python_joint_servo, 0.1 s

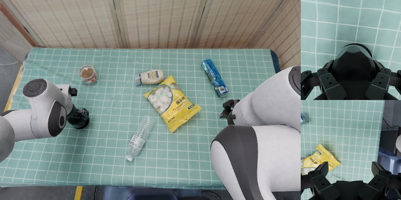R joints -1 -41 1 -154 1 113 46, 330 -248 310, 1 0 -100, -100 2 -1, 85. L joints 15 15 -7 -141 6 156 -42, 475 318 54, 1 2 -100, 1 -100 -2, 71. Camera 224 -23 860, 37 0 -93, -5 -100 -2
right.servo_j([-0.016, -0.724, 0.016, -2.688, 0.012, 1.975, 0.797])
right.gripper.move(0.085)
left.servo_j([0.264, 0.261, -0.116, -2.467, 0.106, 2.731, -0.741])
left.gripper.move(0.071)

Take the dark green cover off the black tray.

left.servo_j([0.337, 0.124, -0.127, -2.526, 0.031, 2.646, -0.639])
left.gripper.move(0.031)
